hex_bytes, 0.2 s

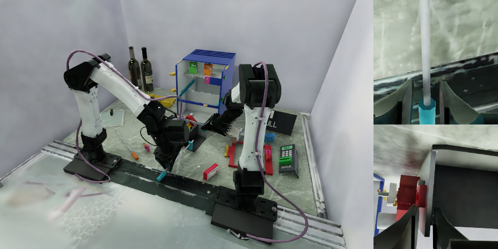R 87 571 783, -49 83 25, -37 6 -93, 9. L -74 592 557, 23 94 24, 83 -6 -56, 20. Camera 627, 0 58 82, 100 0 0

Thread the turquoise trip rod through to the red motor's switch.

800800800800800800E9A800800800800800800C51
